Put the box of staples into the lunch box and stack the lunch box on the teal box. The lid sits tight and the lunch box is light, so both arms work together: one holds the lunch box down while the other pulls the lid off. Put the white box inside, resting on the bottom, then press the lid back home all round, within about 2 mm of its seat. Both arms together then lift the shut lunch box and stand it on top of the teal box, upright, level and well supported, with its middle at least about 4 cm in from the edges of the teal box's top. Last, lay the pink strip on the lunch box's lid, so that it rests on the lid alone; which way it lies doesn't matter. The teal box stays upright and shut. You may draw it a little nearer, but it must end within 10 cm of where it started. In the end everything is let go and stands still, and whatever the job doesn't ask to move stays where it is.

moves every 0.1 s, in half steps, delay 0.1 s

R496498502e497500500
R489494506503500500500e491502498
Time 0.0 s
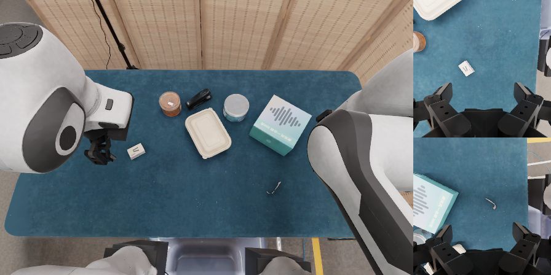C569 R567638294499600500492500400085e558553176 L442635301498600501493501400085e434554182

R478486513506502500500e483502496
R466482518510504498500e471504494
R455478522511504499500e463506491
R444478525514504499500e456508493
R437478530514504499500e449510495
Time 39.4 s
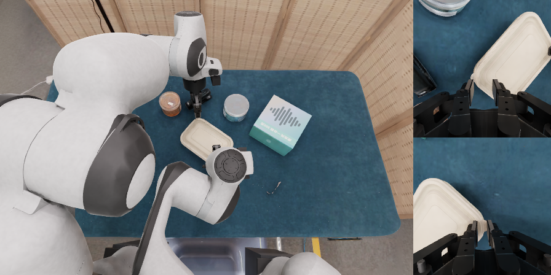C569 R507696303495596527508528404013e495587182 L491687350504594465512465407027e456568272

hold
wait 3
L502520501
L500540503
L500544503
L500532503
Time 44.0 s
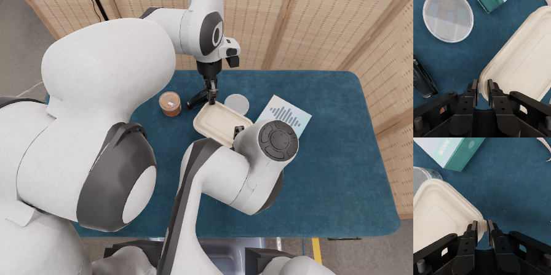C569 R524669307492596528516529406013e504577179 L504669352507594466520465408013e458566269

R569500518500488500490 L553502512500490500490
R565498519500486500490 L548500512500488500490
R564496521500486500490 L548500512501488498490
R565498519497488500490 L548502512501488498490
R565498519498488499490 L550502512500488500490
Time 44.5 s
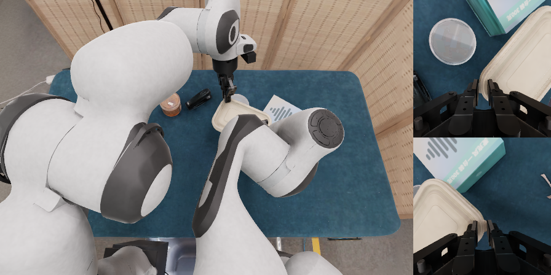C569 R542669312489596527526529408013e506569193 L518669354511594467530465411013e462570272

R565500519500488500490 L549502511500488500490
R567500521500486500490 L550500512500488500490
R567498521500486500490 L549500511500488500490
R565498522500488500490e526476565 L550500512500488500490
R564500521500488500490e530478563 L549502511500488500490
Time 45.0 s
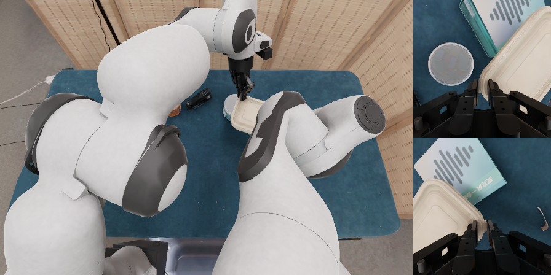C569 R560669317487596525536529411013e512561209 L531669356514594468539465415013e467575275

R565500522500486500490 L549502511500488500490
R565500522499486502490 L549502511500488500490
R565498522499488502490 L550500512503488500490
R558500518498490499490 L545502510501490498490
R547500516500490497490 L535502509500492500490
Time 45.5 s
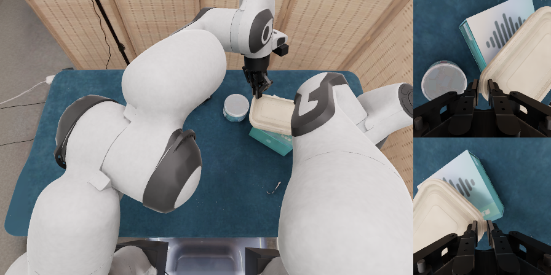C569 R577668322483596524545529416013e523555223 L544669358518594470548466420013e471581277

R528500511498494499490 L520502507
R523504507500494500490 L517504504500496500490
R523508507 L516508503
R519508506 L513508503500496500490
R513508503498498499490 L510510504
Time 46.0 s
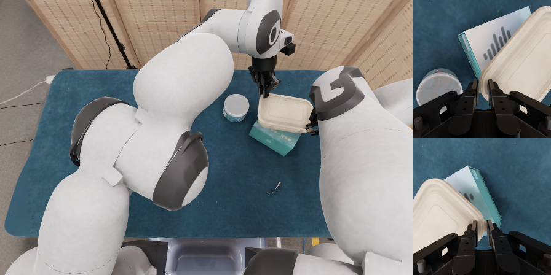C569 R584670325482596523549529418013e531552229 L549670359519594471552465422013e474585278

R507510504 L506510502
R506508502 L503510503
R504510501 L503510503
R504510501 L502510501
R503510500 L502510501
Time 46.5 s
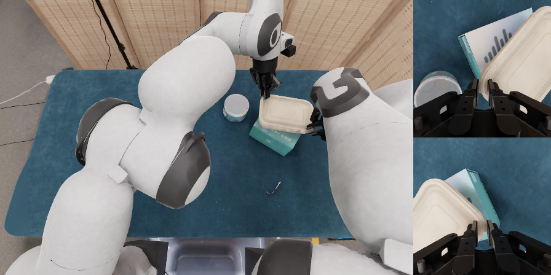C569 R585672325483596522550528418013e534552231 L550673359519594471553465422013e475587279

R503510500 L502510501
R503512500 L502512501
R503512500 L502512501
R503506500 L500508500
R504504498 L501506498
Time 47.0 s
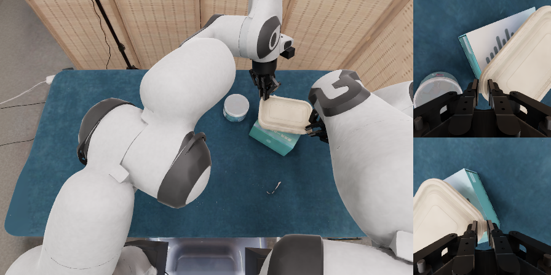C569 R585674326482596522550528418013e536551232 L550674360519594471553465422013e475588279

R504504498 L501506498
R504504498 L501506498
R504504498 L500506500
R503504500 L500506500
R503504500 L502506501
R503502500 L502504501
R503502500 L502504501
R503502500 L500504500
R503502500 L500504500
R503502500 L500504500
R503502500 L500504500
R503502500 L500504500
R503502500 L500504500
R503502500500498500514 L500504500500500500514
R503502500500498500509 L500504500500500500509
R503502500500500500509 L502504501500500500509
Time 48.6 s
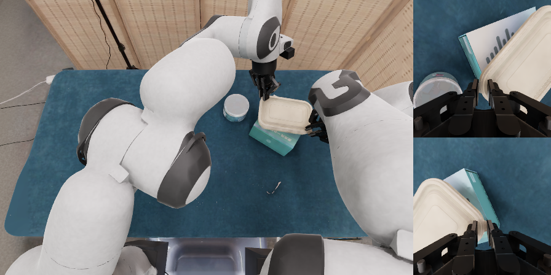C569 R585674326482596522551528418014e536551232 L550675360519594471553465422016e475588279

R503502500500500500507
L501502496
L501500496
L501500496
L501500496
L501500496
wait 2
R502478494 L497480500
R504456490 L495458503
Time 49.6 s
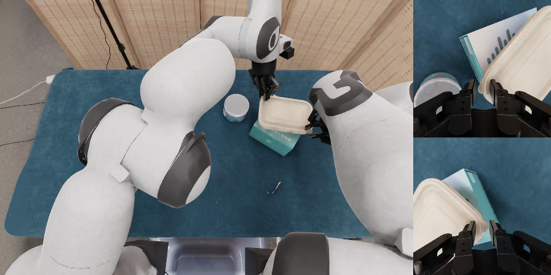C569 R586674325482596522551528419022e535552232 L550675360519594471553465422022e474587279

R489462467495496496513 L479446500500500500540
R472486447490490494513 L460446494502500501540
R463510433488490492510 L442466482500500500540
R464512437488490492500 L437478475500500500540
R466514442490490494500 L436484473500500500540
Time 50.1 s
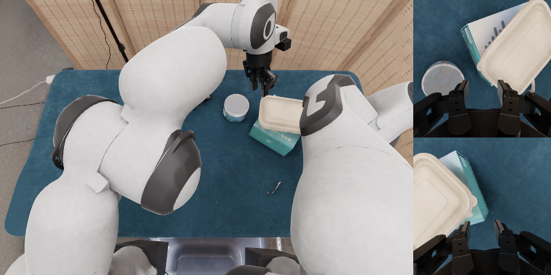C569 R580670315485598515557521420035e522555224 L542665358519594471553466422046e470579276

R466514442490490494500 L437482475500500500535
R467512440491490492500 L436480473500500500527
R466512442491490492500 L436482473501500498518
R465516443490490494500 L437480472501500498509
R465520443490490494500 L435480471
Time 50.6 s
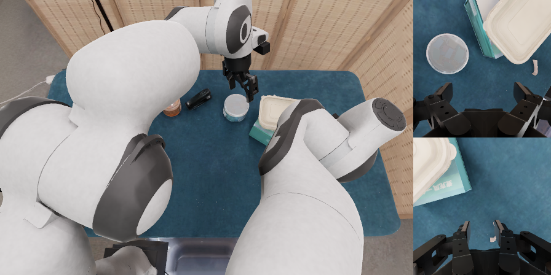C569 R571675300491600504566509425035e511561213 L526661352519594472553466422085e462566267

R471520445490490494500 L439480473
R472532452491492492500 L437482475
R476544461492494493500e482518481 L436482473
R481546467494494495500e487514494 L440482475
R490526481 L462486486
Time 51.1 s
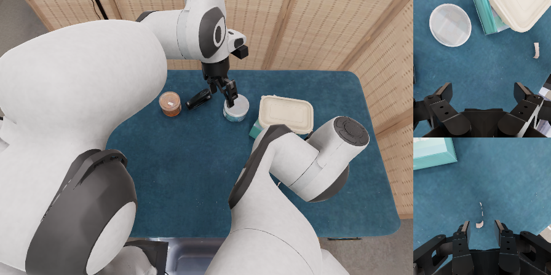C569 R564684287497600494572498431035e506565204 L510658345519594472553466422085e455558259

R494522492 L487494494
R495528496500498500500
R497532492
R498522496498500499500e494504519 L497494500
R498516496e490508512 L497494500
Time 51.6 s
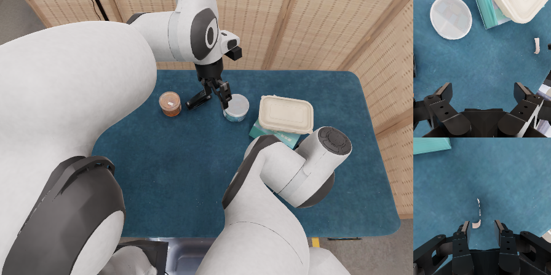C569 R563692284499600492574496433035e507565207 L507657343519594472553466422085e453556256

R497516497 L497494500
R500512500500498500500
R500512497
R498512499
R498512499e491508508
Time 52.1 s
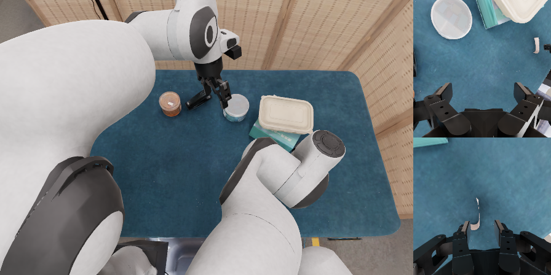C569 R562696283499600491575495434035e506565210 L507656344519594472553466422085e452556256

R500506500e487510502
hold
R499496502
hold
hold
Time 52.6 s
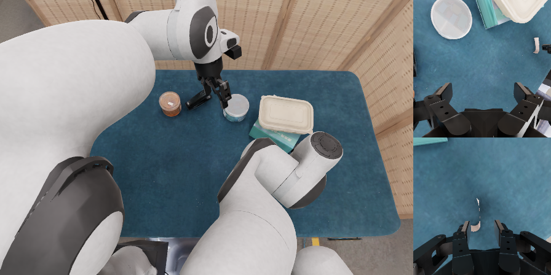C569 R562697283499600491575495434035e505566211 L507656344519594472553466422085e452556256

hold
hold
hold
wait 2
R500524500498496499500
R502550501500494500500
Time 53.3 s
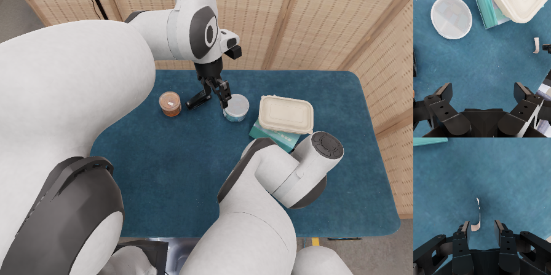C569 R562697283499600491575495434035e505566212 L507656344519594472553466422085e452556256

R502554504
R503538508502498501500
R500528506
R496530502
R499518502500500500465e491512519
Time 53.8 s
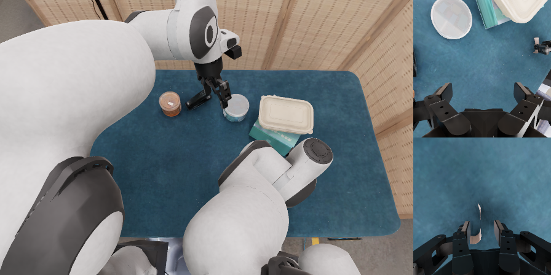C569 R562708283500600491577494436035e506566223 L507656344519594472553466422085e452556256

R500506506502500501465e493508508
R499500504500498500469
R497500500500500500478
R499500502500500500487
hold
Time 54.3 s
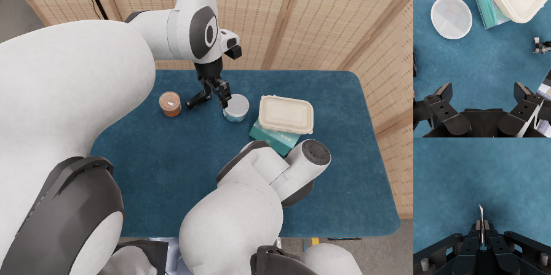C569 R562709283499600491577495436003e505568224 L507656344519594472553466422085e452556256

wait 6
R500478500
R500456500
R495432496
R495424493
R500452494
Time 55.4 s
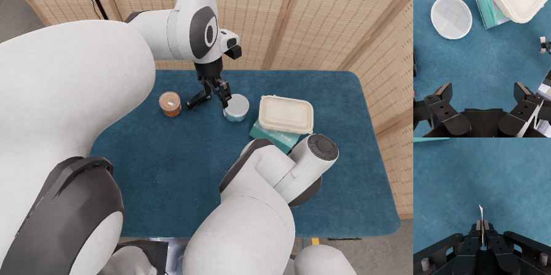C569 R562699284499600491577495436003e506565216 L507656344519594472553466422085e452556256

R498484496
R501504496
hold
hold
hold
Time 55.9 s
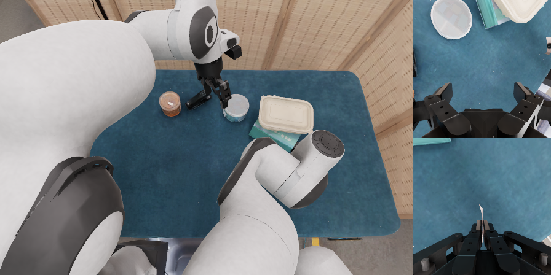C569 R562695283500600491577495436003e505567208 L507656344519594472553466422085e452556256

hold
R500466506
R501432511
R501398517
R500392516
R505396528
R507402541
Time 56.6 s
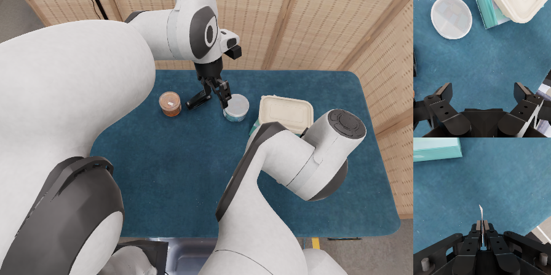C569 R562675288500600492577495437003e502570199 L507656344519594472553466422085e452556256

R508438558
R510470564499502502497
R511494567
R510494540
R506496542500500500497
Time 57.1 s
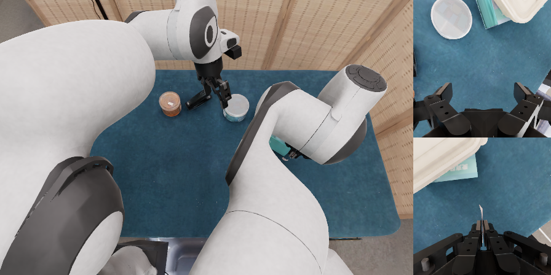C569 R564663303498600492577497436003e505567210 L507656344519594472553466422085e452556256

R504502554
R507502575
R511500549
R509502542499500502497
R504504554
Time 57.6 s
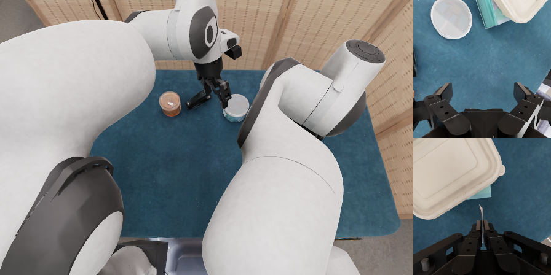C569 R566663316497600493577498436003e511563222 L507656344519594472553466422085e452556256

R508500576502500501497
R512498547
R507502541
R502506552
R506502563500502500497
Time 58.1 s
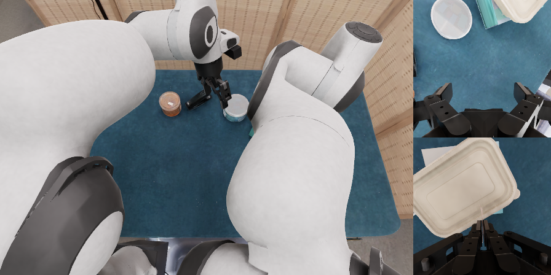C569 R567663330496600494577499437003e516561233 L507656344519594472553466422085e452556256

R511504549
R505508536
R499516528
R503518518
R503522505
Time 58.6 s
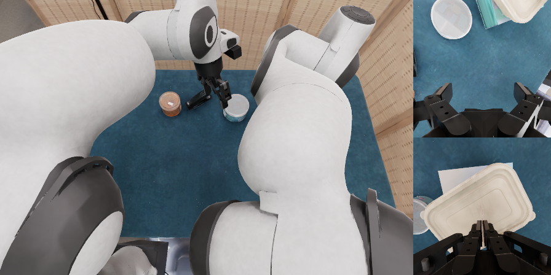C569 R569665341496600494577500436003e520563243 L507656344519594472553466422085e452556256

R500522503
R502524501
R503524500
R503516500500500500521
R500506500502500501521
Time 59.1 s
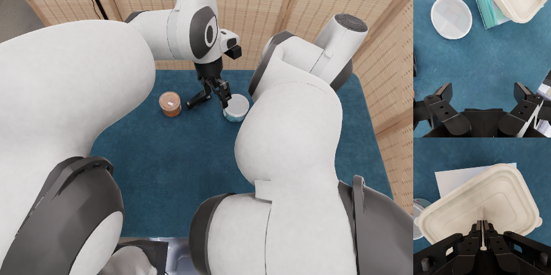C569 R569670342496600494577500436004e519565246 L507656344519594472553466422085e452556256

R500500500500500500519
R501502498500500500510
hold
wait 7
R500476500
R500452500
